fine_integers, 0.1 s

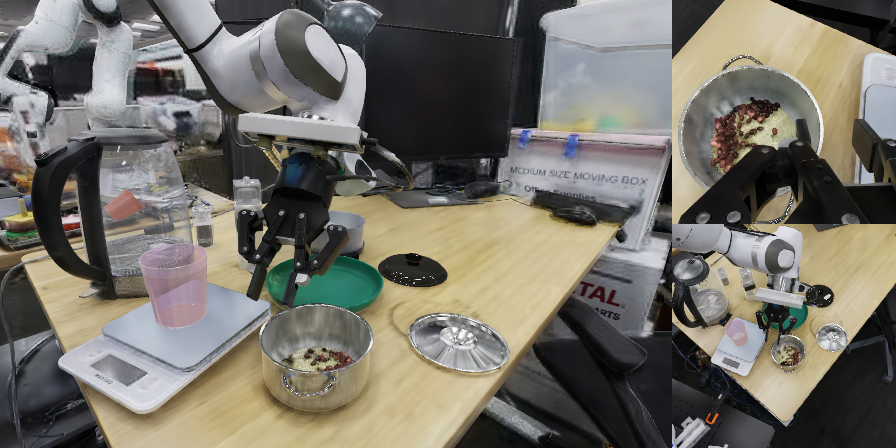R 430 -212 84, -67 -11 -73, -21 98 5, 38. Camera 142 -441 290, 84 44 -32, 47 -88 3
43049,-21227,8399,2796,-23746,385,3784

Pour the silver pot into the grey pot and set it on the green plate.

42033,-22047,9462,2713,-23504,1147,3764
